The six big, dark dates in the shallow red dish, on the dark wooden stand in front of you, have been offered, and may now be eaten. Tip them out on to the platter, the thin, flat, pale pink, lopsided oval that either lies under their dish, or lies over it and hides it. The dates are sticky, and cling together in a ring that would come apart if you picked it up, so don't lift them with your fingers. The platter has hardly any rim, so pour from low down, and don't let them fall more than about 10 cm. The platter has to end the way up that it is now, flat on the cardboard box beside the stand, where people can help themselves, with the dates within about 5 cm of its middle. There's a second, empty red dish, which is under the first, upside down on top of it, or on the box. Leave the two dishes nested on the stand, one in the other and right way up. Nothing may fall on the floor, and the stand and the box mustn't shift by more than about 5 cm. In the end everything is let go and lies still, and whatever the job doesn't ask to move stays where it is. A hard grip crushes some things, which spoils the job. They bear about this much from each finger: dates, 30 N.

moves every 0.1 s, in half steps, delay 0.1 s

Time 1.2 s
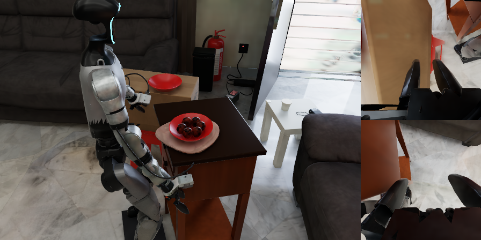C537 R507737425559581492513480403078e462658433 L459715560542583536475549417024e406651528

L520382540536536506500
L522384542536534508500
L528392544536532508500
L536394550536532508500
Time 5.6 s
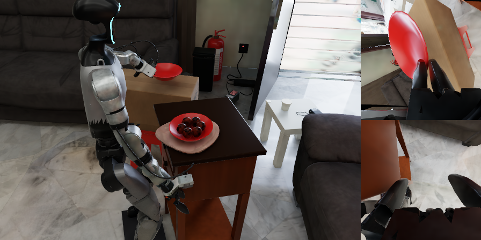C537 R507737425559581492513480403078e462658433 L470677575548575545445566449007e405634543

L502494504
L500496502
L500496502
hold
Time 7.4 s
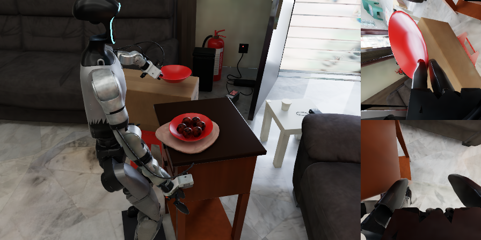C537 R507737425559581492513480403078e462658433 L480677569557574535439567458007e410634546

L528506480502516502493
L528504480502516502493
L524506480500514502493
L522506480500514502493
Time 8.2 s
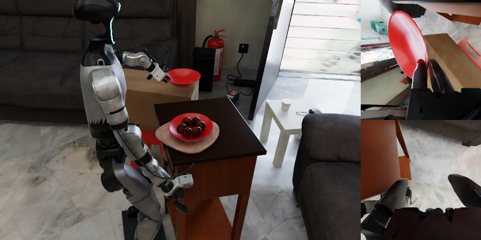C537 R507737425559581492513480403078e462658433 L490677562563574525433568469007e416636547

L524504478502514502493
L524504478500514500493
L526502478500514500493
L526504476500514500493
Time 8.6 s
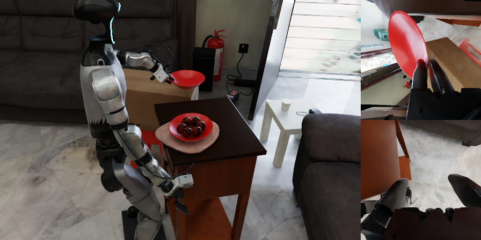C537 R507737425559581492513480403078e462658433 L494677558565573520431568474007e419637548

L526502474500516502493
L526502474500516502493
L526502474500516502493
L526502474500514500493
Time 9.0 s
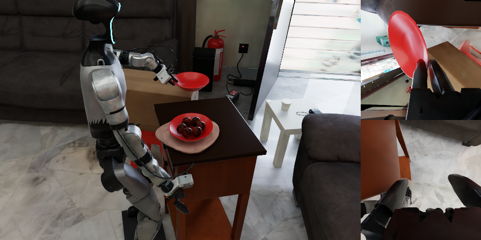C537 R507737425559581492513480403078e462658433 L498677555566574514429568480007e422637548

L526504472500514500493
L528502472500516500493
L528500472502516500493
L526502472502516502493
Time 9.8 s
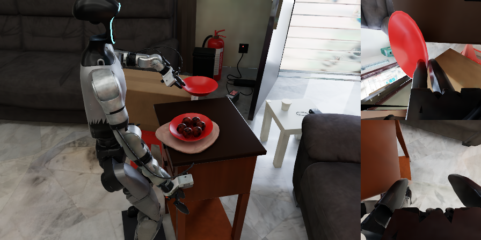C537 R507737425559581492513480403078e462658433 L507677546568574504427568492007e430639548

L520500478502512500493
L520500476502512500493
L522500474502512500493
L528498468500514500493
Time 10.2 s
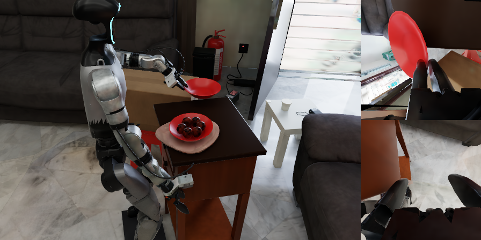C537 R507737425559581492513480403078e462658433 L510677543568574500426568497007e433640548

L528500468500514500493
L528500470502516500493
L526500468502516500493
L526498468502516500493
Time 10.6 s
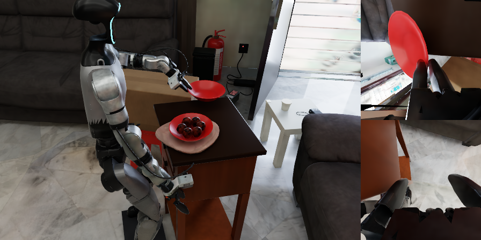C537 R507737425559581492513480403078e462658433 L514677539568573495427568503007e438641547

L520498474500512500493
L520502474502512502493
L522504474502512500493
L524504470502514500493
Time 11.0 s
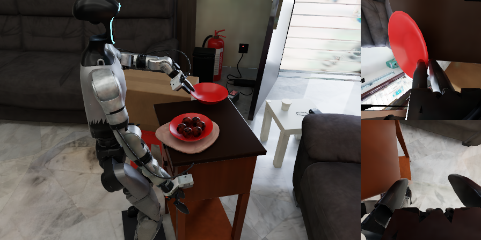C537 R507737425559581492513480403078e462658433 L517678535567574491426567508007e441641546

L522504474502512500493
L520502474500512500493
L518502476500510498493
L518500478500510498493
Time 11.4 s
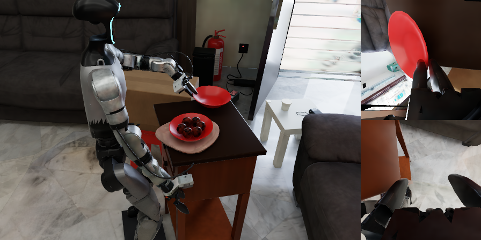C537 R507737425559581492513480403078e462658433 L519680532565575487426566512007e445641544

L518498478502510498493
L518496478502510498493
L516500480500508498493
L514500484500506498493
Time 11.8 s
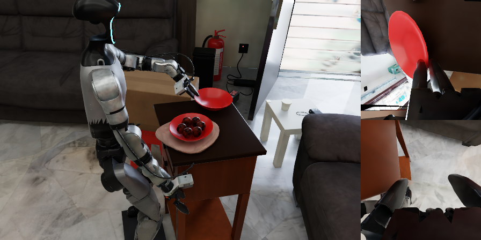C537 R507737425559581492513480403078e462658433 L521681530565575485427566515007e447641543

L512500486
L512500486
L512498486500506496493
L512498486500506498493
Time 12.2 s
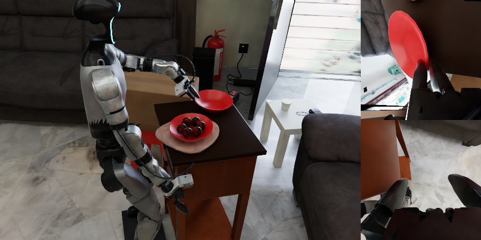C537 R507737425559581492513480403078e462658433 L521683529564575485427566516007e448642542

L512498486500506498493
L512498486
L512498486500506496493
L512498486500506496493
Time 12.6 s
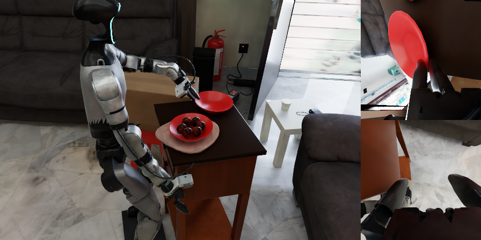C537 R507737425559581492513480403078e462658433 L522684529564575484427566516007e449642542

L512498484500506496493
L512498484
L512498486
L510498486
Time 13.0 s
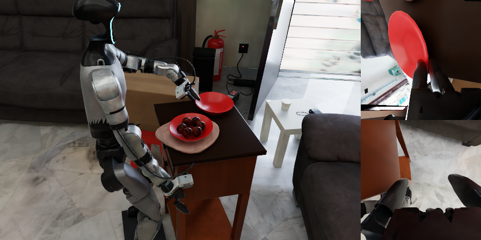C537 R507737425559581492513480403078e462658433 L522685528565574483427567517007e449642541

L508498486
L508496486
L506496488
L506496488
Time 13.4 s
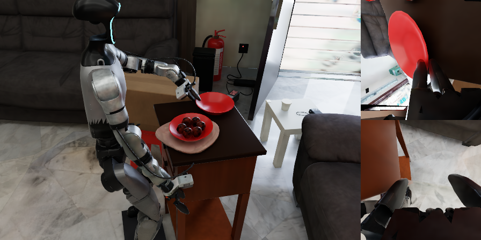C537 R507737425559581492513480403078e462658433 L523685528565574483428567517007e450643541

L506496488
L504496492
L504496494
L502496496
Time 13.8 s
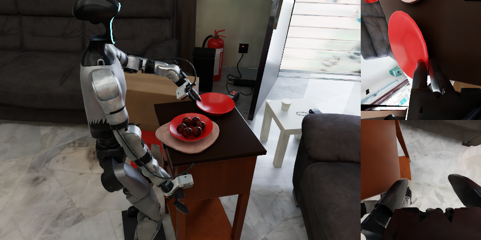C537 R507737425559581492513480403078e462658433 L523685527565574483428567518007e450642541

L502498498
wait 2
L502498500500500500517
L502498500500500500517
L500500500500500500513
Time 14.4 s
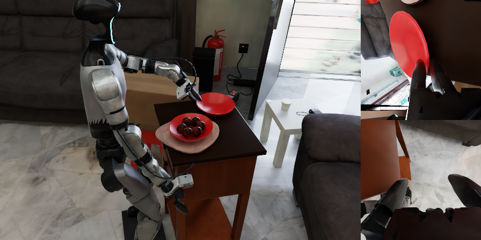C537 R507737425559581492513480403078e462658433 L524685527565574482428567518016e450642541

L496504500
L496504500
L496504502
L496506502
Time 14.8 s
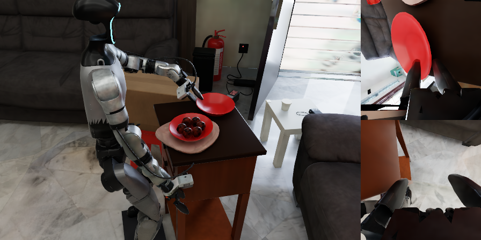C537 R507737425559581492513480403078e462658433 L524684527565574482429568519023e450642541

L478484506
L460464508
L462456498500502498500
L474462480498504496500
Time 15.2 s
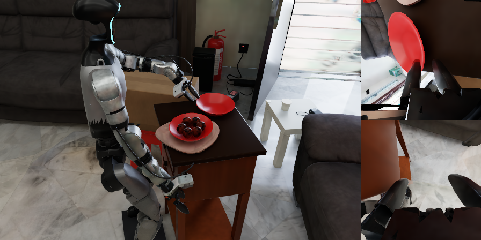C537 R507737425559581492513480403078e462658433 L519682528564575484427566520023e446642543

L480474476498506498500
L478478480
L482482484
L482488482498502498500
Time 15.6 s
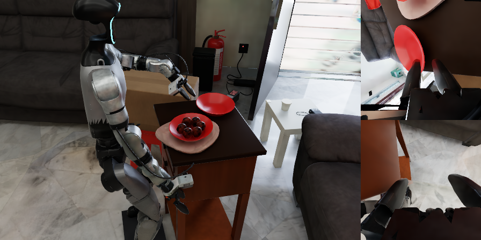C537 R507737425559581492513480403078e462658433 L515678525564575481429566522023e442642545

L484492478498504498500
L482494474
L482494474500506500500
L482494474
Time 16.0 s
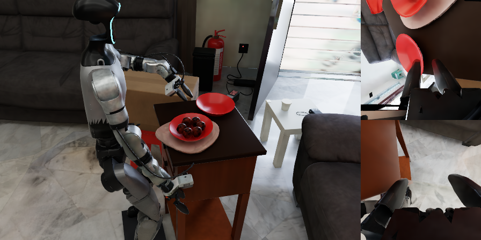C537 R507737425559581492513480403078e462658433 L511677520564574479429567522023e439642545

L482496474500506498500
L482498476
L482500474500506500500
L482500472
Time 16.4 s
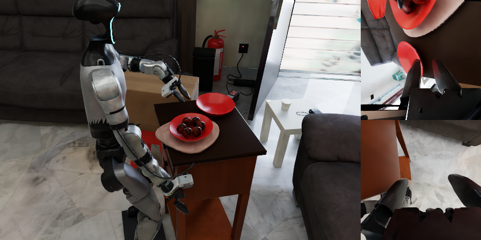C537 R507737425559581492513480403078e462658433 L508676516563574477430568524023e437643545

L480500470502506500500
L480500470
L480500470502506500500
L478500470
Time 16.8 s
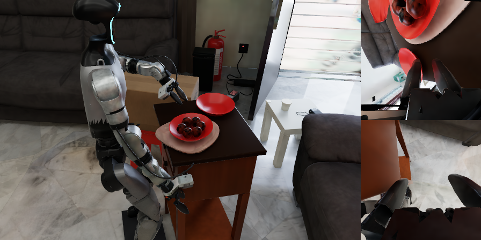C537 R507737425559581492513480403078e462658433 L505676511563574475431568526023e436644544

L478502470500506500500
L482502476
L484502478500506500500
L480500474
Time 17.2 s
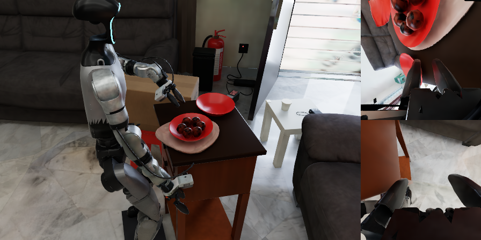C537 R507737425559581492513480403078e462658433 L502676507562574473432568528023e435646543

L478500470500506502500
L476500468
L476500470502506500500
L476500470
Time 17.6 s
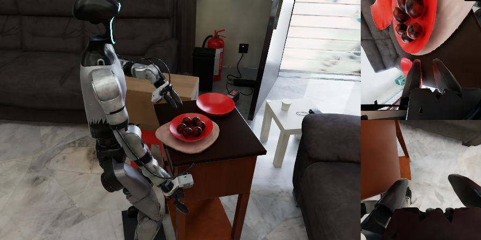C537 R507737425559581492513480403078e462658433 L499675502561574472432568530023e434647542

L478500472502506500500
L480502476
L480502478500504502500
L480502478
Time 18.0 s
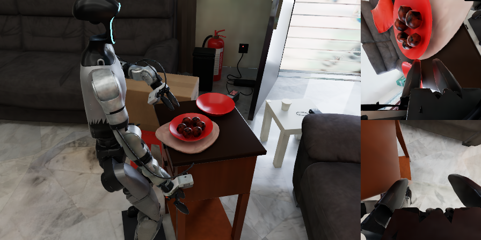C537 R507737425559581492513480403078e462658433 L496675498561574471433568532023e434648541

L482500478500506502500
L482502480
L484502482
L484500482
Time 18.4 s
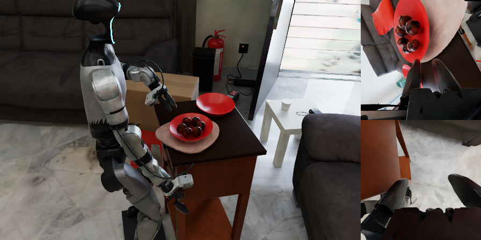C537 R507737425559581492513480403078e462658433 L494675495560574470434567533023e433649540

L484502484500504500500
L486502484
L486502486
L488502486
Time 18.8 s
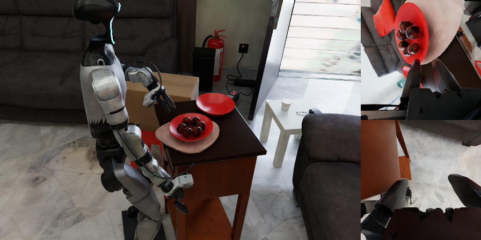C537 R507737425559581492513480403078e462658433 L493674493560574469434567534023e433650539

L488502488
L488502486498504502500
L488502488
L486502486
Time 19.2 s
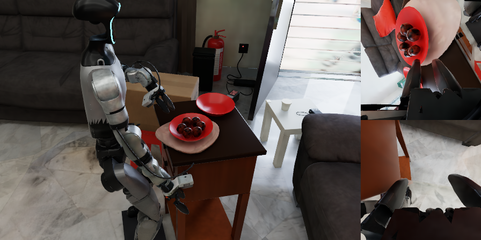C537 R507737425559581492513480403078e462658433 L492674492560574469435568534023e433651539

L486504486
L488502486
L488502488500504502500
L488502488
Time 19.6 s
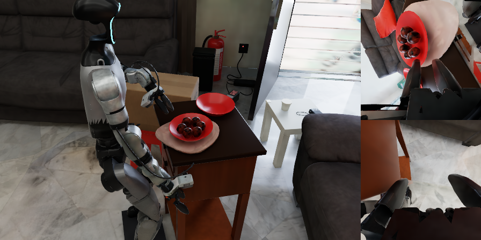C537 R507737425559581492513480403078e462658433 L491674491559574468435567534023e433651538

L486502488e490512488
L488502488e490512486
L492502492
L496500496
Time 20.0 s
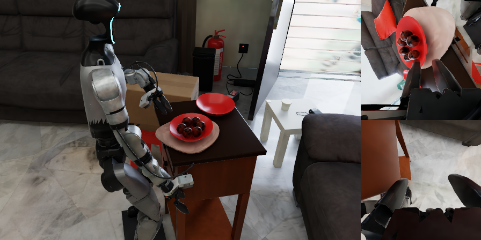C537 R507737425559581492513480403078e462658433 L490674490558574467434567535023e432653537

L494502494
L494502494
L494502494
L494502496
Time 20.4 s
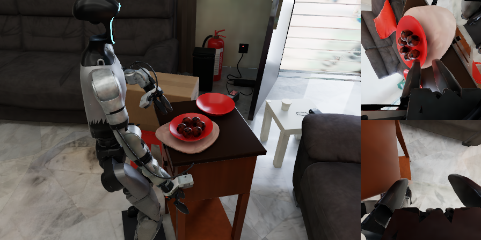C537 R507737425559581492513480403078e462658433 L490674490559574468435567535023e432653536

L496502496
hold
hold
hold
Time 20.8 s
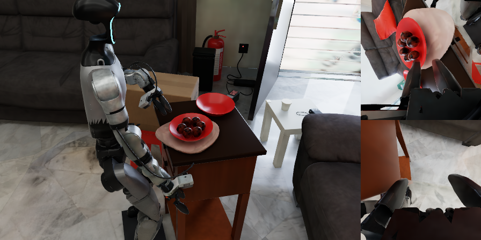C537 R507737425559581492513480403078e462658433 L489674489558574467435567535023e432653536

hold
L506508496
L512518490
L518526488
L520526488
